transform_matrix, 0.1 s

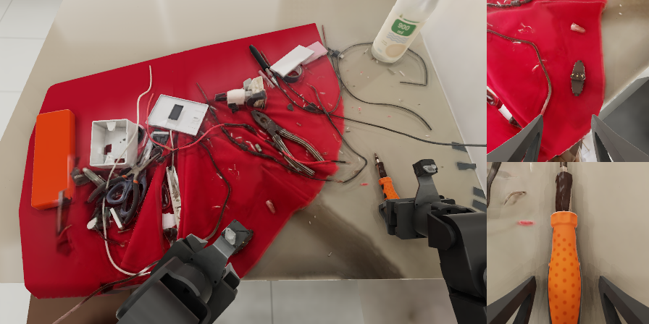R 501 -170 22, 48 -1 -88, 6 -100 5, 61. L 399 203 109, 46 -26 -85, -66 -74 -13, 47. Camera 347 174 568, 43 -4 -90, -2 -100 4
right matrix: 0.877 0.061 0.477 0.501 0.076 -0.997 -0.013 -0.170 0.475 0.047 -0.879 0.022; gripper: 0.061
left matrix: 0.598 -0.657 0.459 0.399 -0.616 -0.743 -0.261 0.203 0.513 -0.126 -0.849 0.109; gripper: 0.047

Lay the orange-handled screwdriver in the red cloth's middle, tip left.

right matrix: 0.878 0.064 0.475 0.502 0.073 -0.997 -0.001 -0.168 0.473 0.036 -0.880 0.020; gripper: 0.062
left matrix: 0.596 -0.633 0.495 0.396 -0.604 -0.759 -0.244 0.211 0.530 -0.153 -0.834 0.119; gripper: 0.048
